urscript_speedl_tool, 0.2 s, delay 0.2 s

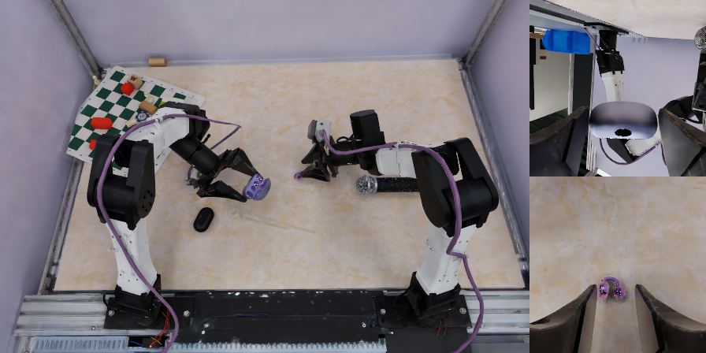R 72 914 512, -92 38 12, 14 3 99, 36. L -71 836 418, 70 57 -42, 45 10 89, 65. Camera 960, -3 88 47, 100 4 0

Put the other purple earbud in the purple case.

speedl(in_tool([0.001, -0.003, 0.004, 0.01, 0.01, 0.00]), a=5) # right
rq_move(150) # right
speedl(in_tool([0.000, 0.000, 0.000, 0.00, 0.00, 0.00]), a=5) # left
rq_move(185) # left
